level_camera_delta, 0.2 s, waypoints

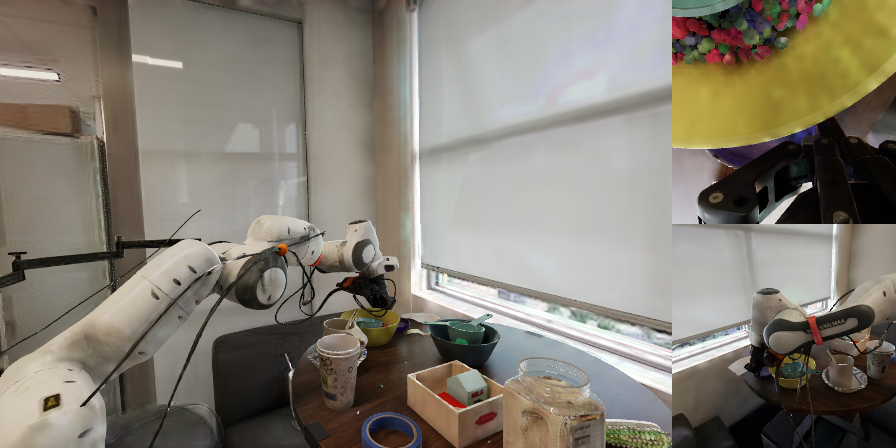R 154 383 1078, 25 95 18, -61 1 79, 4. Camera 402, 0 6 100, 100 2 0

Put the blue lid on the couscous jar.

R499499499500500500496
